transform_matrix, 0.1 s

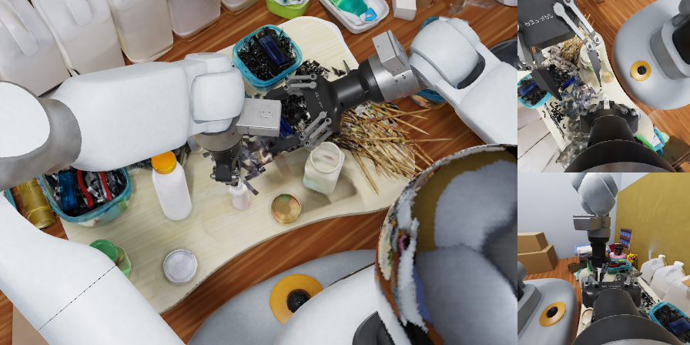R 419 -43 197, 16 91 -38, 98 -17 1, 75. L 395 19 108, -4 -8 -100, -87 50 0, 16. Camera -34 177 1230, 35 -16 -92, -43 -90 0
right matrix: 0.061 0.985 0.162 0.419 0.374 -0.173 0.911 -0.043 0.925 0.005 -0.379 0.197; gripper: 0.075
left matrix: -0.497 -0.866 -0.044 0.395 -0.863 0.499 -0.077 0.019 0.089 -0.001 -0.996 0.108; gripper: 0.016

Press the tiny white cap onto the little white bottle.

right matrix: 0.060 0.985 0.161 0.419 0.374 -0.172 0.911 -0.043 0.925 0.006 -0.379 0.197; gripper: 0.076
left matrix: -0.500 -0.865 -0.046 0.394 -0.862 0.502 -0.075 0.019 0.088 0.002 -0.996 0.099; gripper: 0.000
